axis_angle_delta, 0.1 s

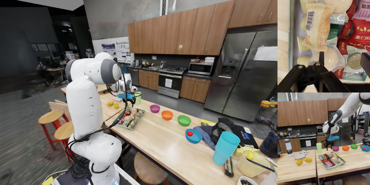R 510 196 148, 2 0 -100, -22 97 -1, 60. Camera -127 -335 701, 75 49 -44, 52 -85 -5

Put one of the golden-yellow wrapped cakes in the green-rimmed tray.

position: 0.3 4.7 0.4; rotation: 0.05 0.30 0.95 4.7; gripper: 6.5
